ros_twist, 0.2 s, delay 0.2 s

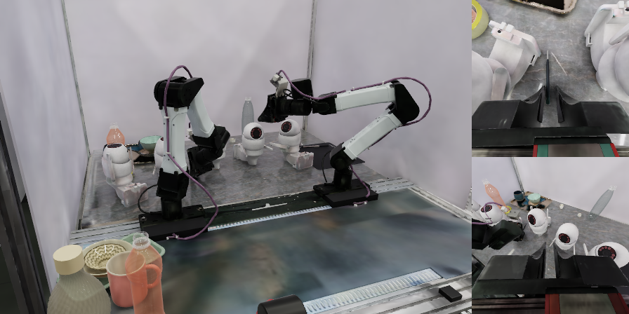R 224 -85 245, 86 49 -16, 50 -87 1, 16. L 297 169 20, 77 31 -55, 34 -94 -6, 23. Camera -951 423 584, 88 -30 -37, -32 -95 0

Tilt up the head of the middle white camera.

right_twist: {linear: {x: 0.000, y: 0.000, z: 0.002}, angular: {x: 0.00, y: 0.00, z: 0.00}}
right_gripper: {position: 0.016}
left_twist: {linear: {x: -0.051, y: -0.002, z: 0.152}, angular: {x: 0.13, y: 0.22, z: -0.21}}
left_gripper: {position: 0.024}
